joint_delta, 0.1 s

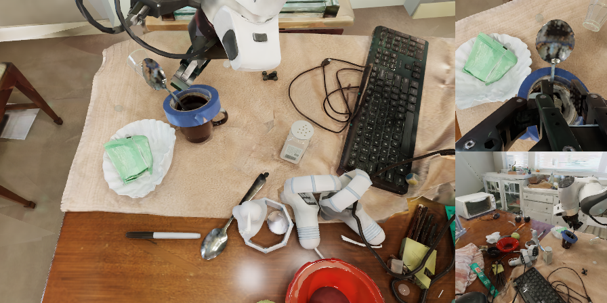R joints 0 6 -5 -134 -39 127 -43, 470 -135 163, -12 -49 -86, -92 37 -8, 27. Camera 816 -60 556, -46 0 -89, 1 100 0

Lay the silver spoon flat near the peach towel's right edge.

R495515489492485526508501
